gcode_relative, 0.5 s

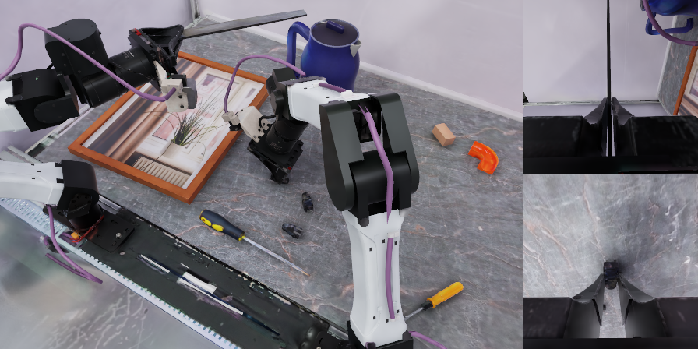R 291 15 22, -2 33 -95, 100 3 -1, 18. L 265 207 322, 94 -35 0, -1 0 -100, 5. Camera -205 -227 716, 54 31 -78, 50 -87 0

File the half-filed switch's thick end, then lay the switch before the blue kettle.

T1 G91 G1 X6.2 Y0.8 Z61.4 A9.2 B-8.1 C-4.4 S0.0
T2 G91 G1 X0.0 Y0.0 Z0.0 A0.0 B0.0 C0.0 S0.0
